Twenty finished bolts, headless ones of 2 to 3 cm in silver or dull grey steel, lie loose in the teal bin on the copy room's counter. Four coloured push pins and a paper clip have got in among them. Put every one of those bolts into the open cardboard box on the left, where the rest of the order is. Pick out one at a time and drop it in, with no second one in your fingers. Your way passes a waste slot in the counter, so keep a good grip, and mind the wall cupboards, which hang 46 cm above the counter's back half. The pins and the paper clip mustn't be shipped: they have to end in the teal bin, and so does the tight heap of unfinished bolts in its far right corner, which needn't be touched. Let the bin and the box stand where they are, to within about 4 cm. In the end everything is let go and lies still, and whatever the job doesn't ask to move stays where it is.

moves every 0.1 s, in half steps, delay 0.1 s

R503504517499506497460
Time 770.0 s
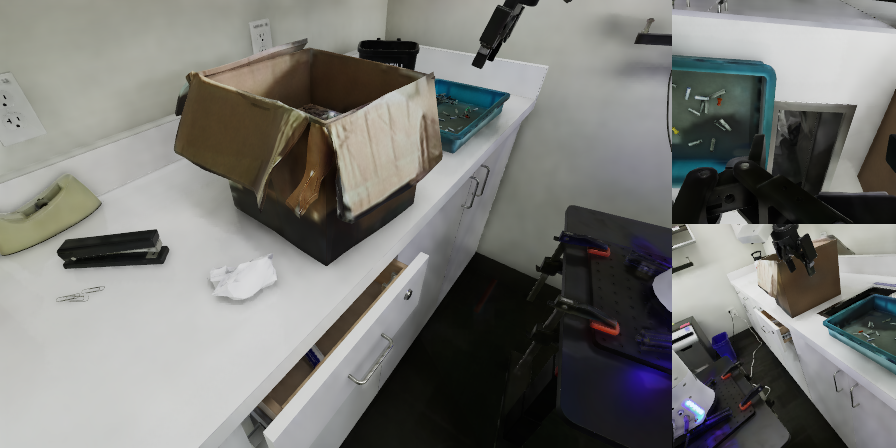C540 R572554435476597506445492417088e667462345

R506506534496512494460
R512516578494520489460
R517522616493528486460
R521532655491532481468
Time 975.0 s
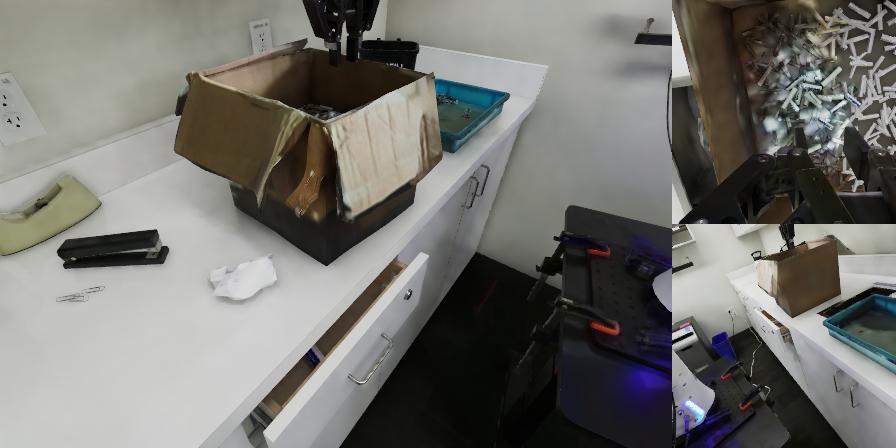C540 R502541400500600500426501433034e615475357

R612458607498480499500
R637466618496478498500
R651482621496476498500
R657498619495476497500
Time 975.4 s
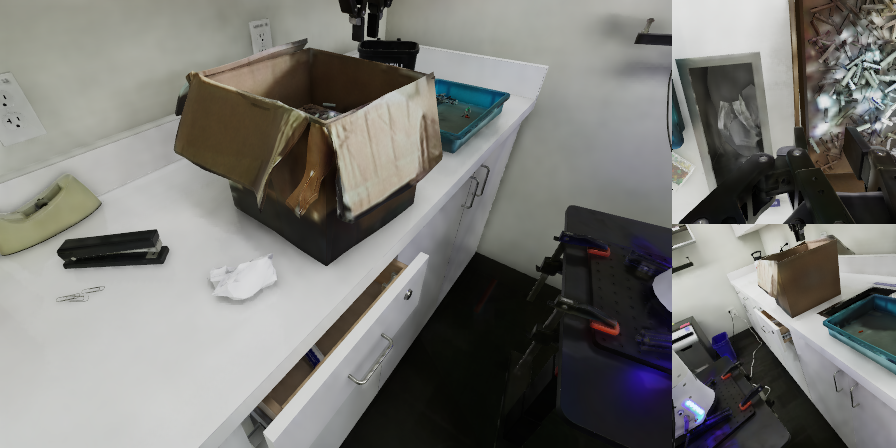C540 R514535419500600502430501428034e620472360

R653514612495474497500
R647524610496472500500
R639536608495470502500
R635542609497470503500
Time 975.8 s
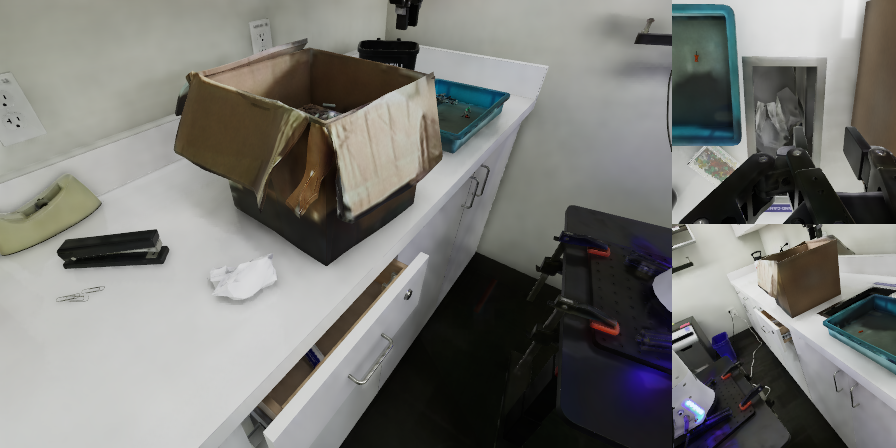C540 R536536441502600501438502422034e628470363

R630550609496470505500
R627556607496470505500
R621562606495470506500
R614568606495472506500
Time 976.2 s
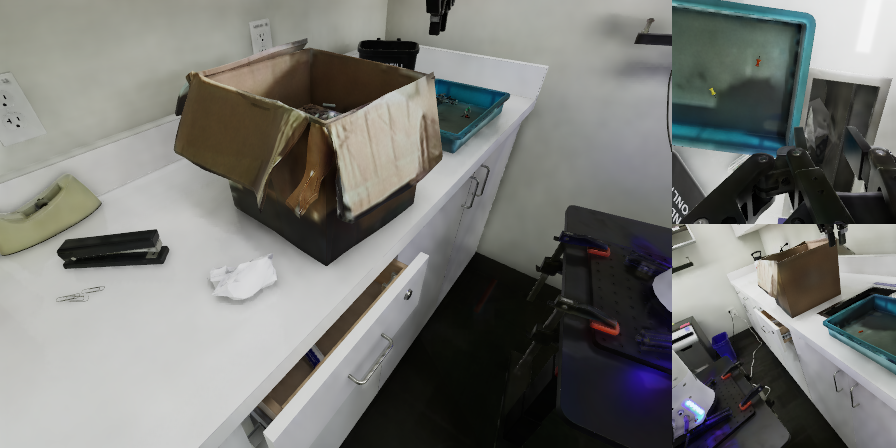C540 R556543461503600502448503415034e632469367

R608578609495472506500
R603588611495472506500
R598596611495474506500
R596602612497474507500
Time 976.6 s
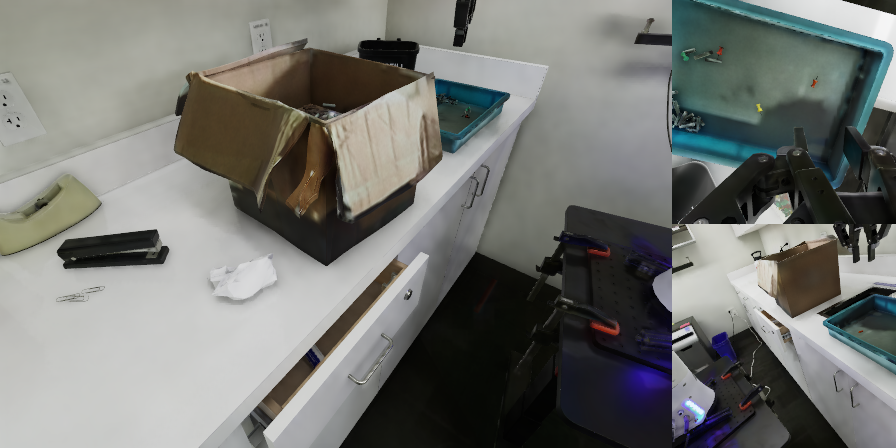C540 R575553479503600501458502409034e633472374

R591606613497476505500
R587610613497476505500
R579618609497478505500
R575624610499478506500
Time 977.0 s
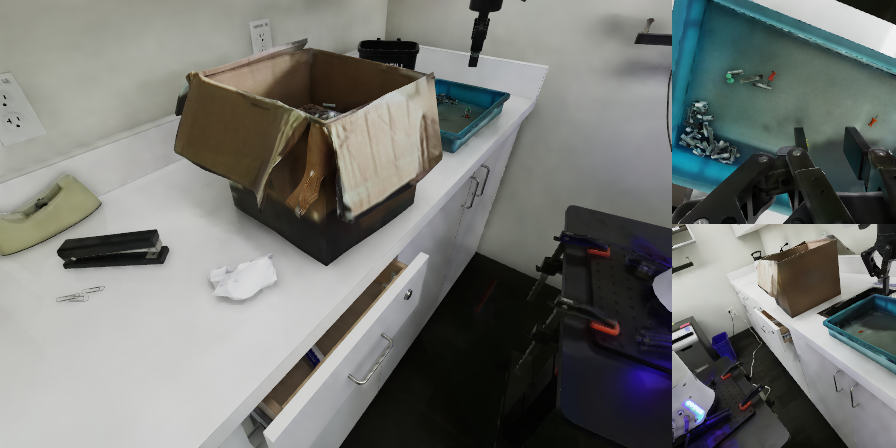C540 R592570495503600500468501405034e631478384

R562630599499480506500
R552632588500482504500
R529620566500486504500
R512608550501490507500
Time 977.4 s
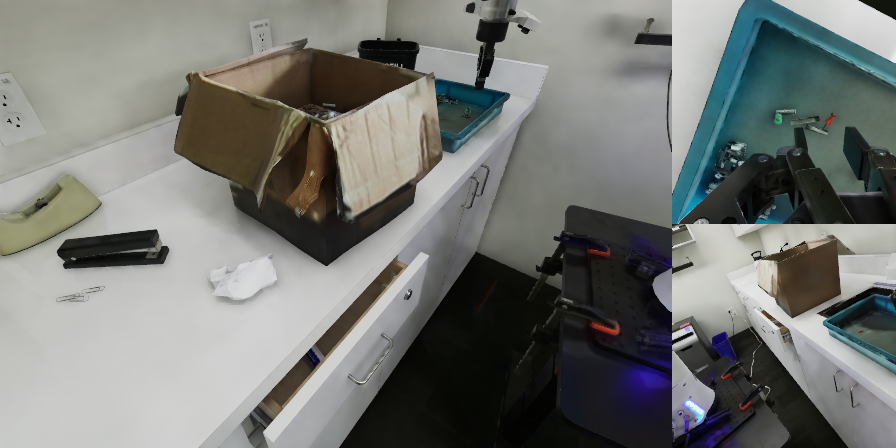C540 R604590508503600499475500403034e630488396

R498578532501492507500
R492554523501494507500
R489526515501496507500
R488506512501496507500
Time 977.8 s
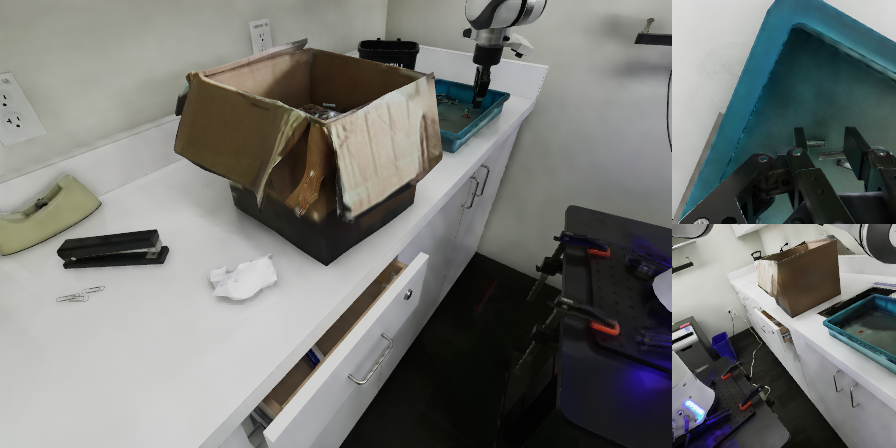C540 R607604512504600499477500403034e628495402

R490496508501496507500
R490494507501496507500
R491496505500496509500
R492498503498496508500
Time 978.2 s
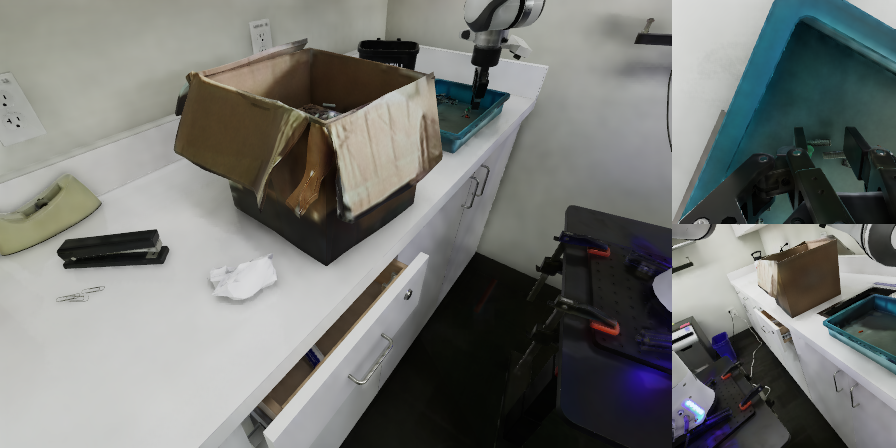C540 R606604513503600500477500403034e628496403

R494498504499498506500
R497498503
hold
hold
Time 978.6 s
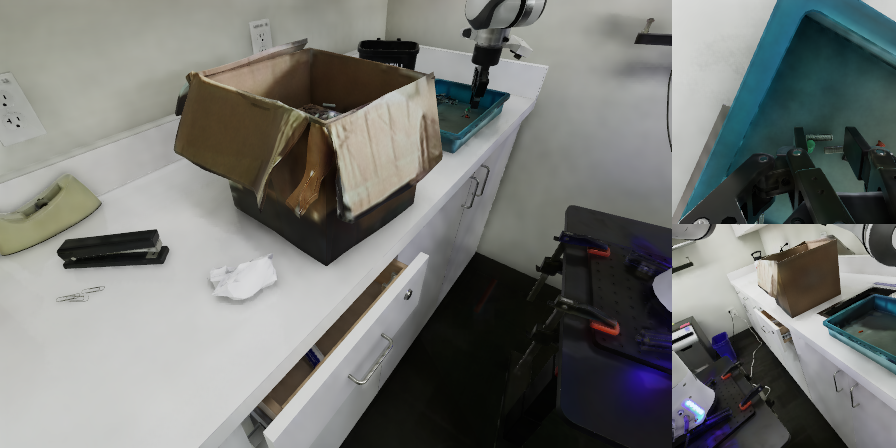C540 R605604513500600500478500402034e629496403

hold
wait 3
R503504499500498500500
R502508496500496500500
R502512496
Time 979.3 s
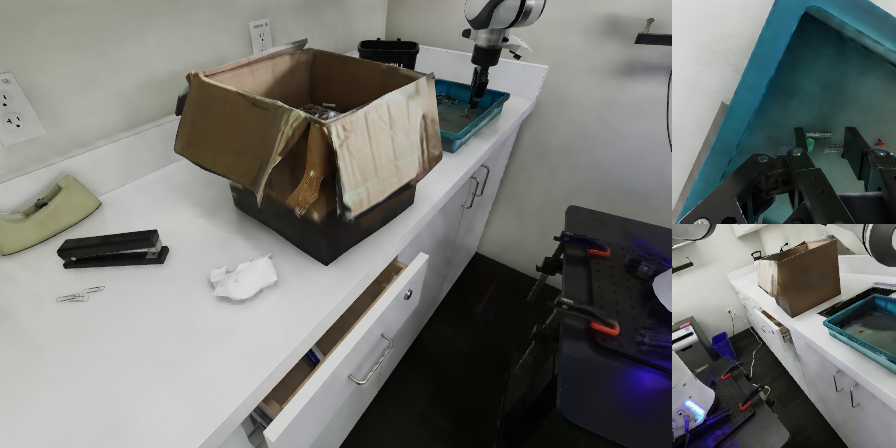C540 R605604513500600499479499402034e629496403

R501514498
R501510498
R502506501
hold
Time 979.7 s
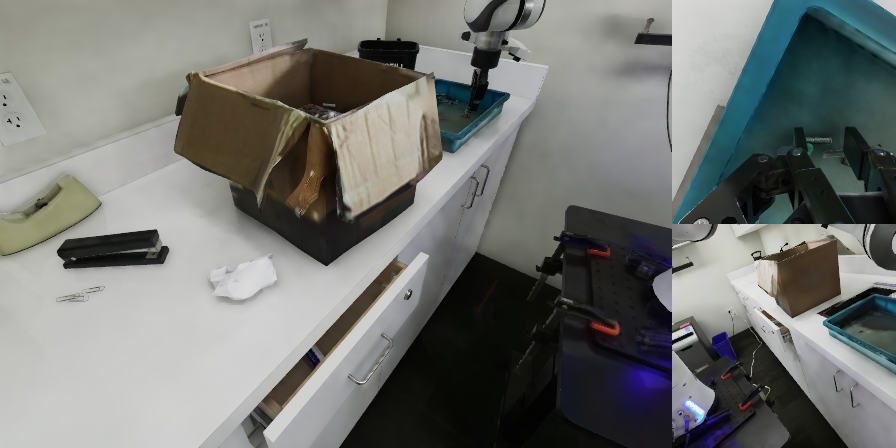C540 R605606513500600499480499402034e628497403

hold
R499504502
R499510502
R499512502
R499514502
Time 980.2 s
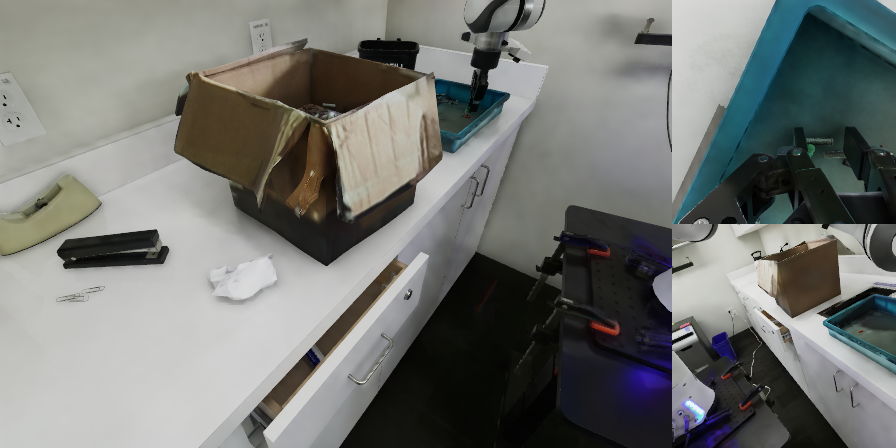C540 R605606513500600499480499402034e628497404

R499514502
R499512502
R499510502
R501510503
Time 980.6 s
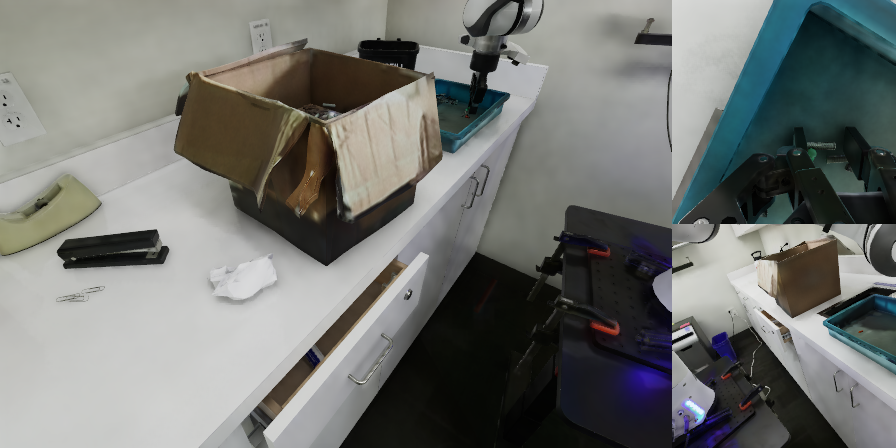C540 R605608513500600499480499402034e628498404

R501508503502500501466
R501510503502500501466
R500510500500500500469
R500512496500500500479
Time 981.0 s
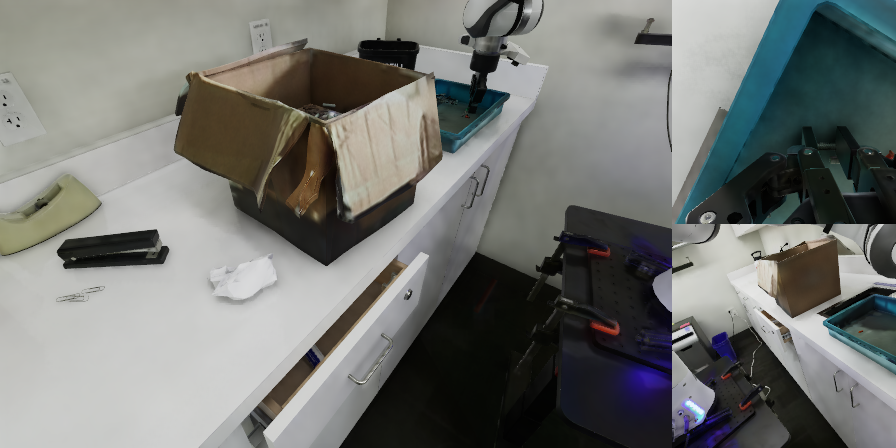C540 R605608514500600500480500402021e628498404

R500502496500500500480
R500494496500500500480
R497468492
R492444488
R482414472
R471392453
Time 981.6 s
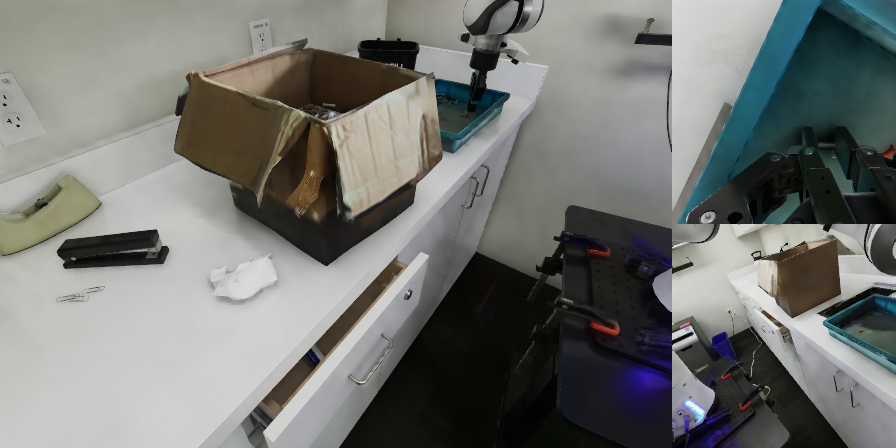C540 R604606514499600501480501402020e628497404

R469400444
R476420438496502494490
R495454445497504492490
R510480454497504492490
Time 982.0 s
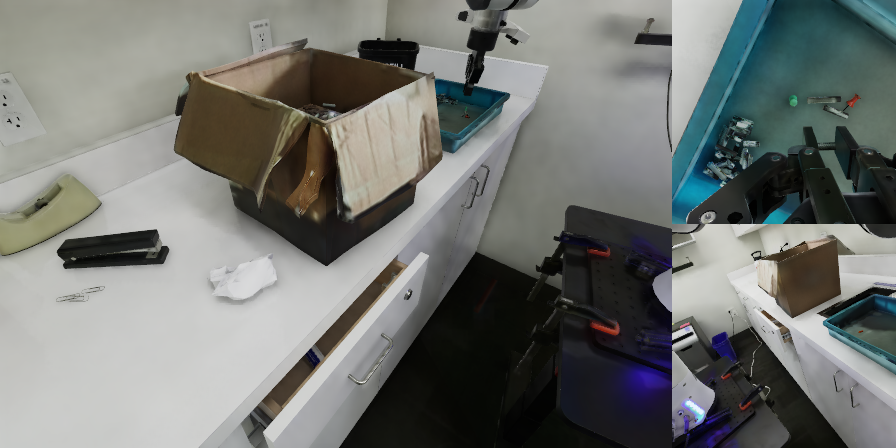C540 R597593511496600501483500402020e629492399

R521494464497506492490
R524496472498506490490
R522494475498506490490
R520490476500506491490
